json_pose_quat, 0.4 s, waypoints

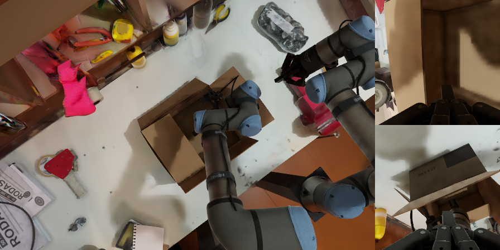R 469 -334 357, 11 59 -80, -91 38 16, 0. L 499 2 171, 2 76 -65, -2 -65 -76, 0. Camera 430 92 1373, 10 -7 -99, -59 -81 0
{"right": {"position": [0.469, -0.334, 0.357], "rotation": [0.217, -0.504, 0.803, 0.234], "gripper": 0.000}, "left": {"position": [0.499, 0.002, 0.171], "rotation": [0.417, -0.909, 0.013, -0.002], "gripper": 0.000}}

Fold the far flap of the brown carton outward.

{"right": {"rotation": [0.218, -0.504, 0.802, 0.234]}, "left": {"position": [0.499, 0.023, 0.156]}}
